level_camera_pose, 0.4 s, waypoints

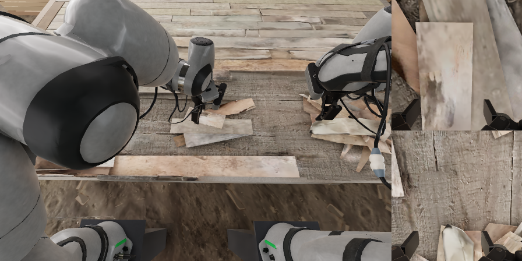R 451 553 375, 8 100 -1, 10 0 100, 90. L 22 693 431, 1 99 -13, -33 -12 -93, 90. Camera 706, 0 89 46, 100 0 0
R613638344508600499510500600090 L506673358501599487467488407090

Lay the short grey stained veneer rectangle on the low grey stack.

R613638344508600499510500600089 L506676360502599488466489407089
